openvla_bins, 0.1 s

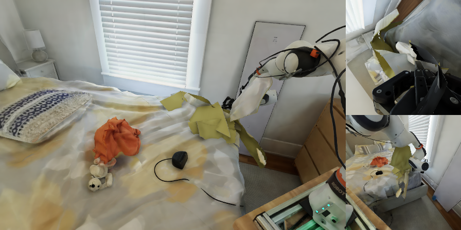R 320 -48 1240, -82 19 54, 22 98 -1, 0. Camera 712, 4 -83 -56

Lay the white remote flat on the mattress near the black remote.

131 125 126 136 128 119 0
